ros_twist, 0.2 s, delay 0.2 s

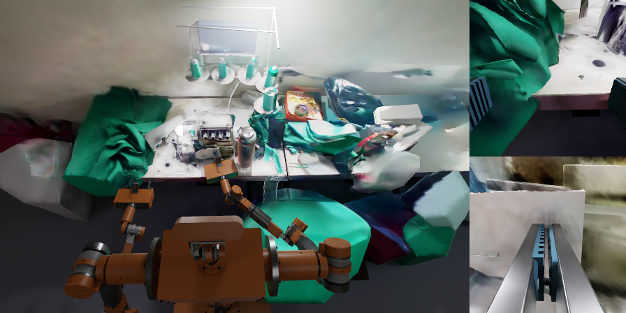R 613 21 79, 95 26 -17, 26 -97 1, 3. L 458 389 78, 92 0 -39, -2 -100 -4, 88. Camera -120 -44 1336, 50 -3 -87, -2 -100 2

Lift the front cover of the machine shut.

right_twist: {linear: {x: 0.004, y: 0.003, z: 0.000}, angular: {x: 0.00, y: 0.00, z: 0.00}}
right_gripper: {position: 0.002}
left_twist: {linear: {x: 0.000, y: 0.000, z: 0.000}, angular: {x: 0.00, y: 0.00, z: 0.00}}
left_gripper: {position: 0.088}
